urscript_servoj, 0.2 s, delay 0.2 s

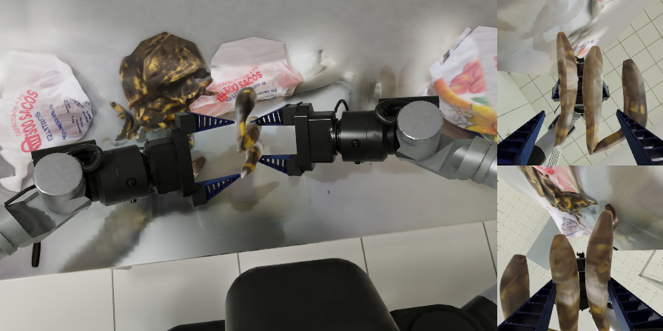R joints 108 -139 -107 -113 -171 26 -38, 386 -19 166, 23 90 -36, -84 0 -55, 63. L joints 108 131 109 -120 175 26 38, 362 26 201, 22 -92 -32, 83 0 56, 97. Camera 142 23 934, 25 -3 -97, -12 -99 0
servoj([1.8909, -2.4294, -1.8748, -1.9663, -2.9923, 0.4549, -0.6628]) # right
rq_move(99) # right
servoj([1.8896, 2.2812, 1.9074, -2.0983, 3.0579, 0.4538, 0.6664]) # left
rq_move(15) # left

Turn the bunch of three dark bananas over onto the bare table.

rq_move(125) # right
servoj([1.9160, 2.3445, 1.9199, -2.0542, 3.0685, 0.4622, 0.7011]) # left
rq_move(36) # left
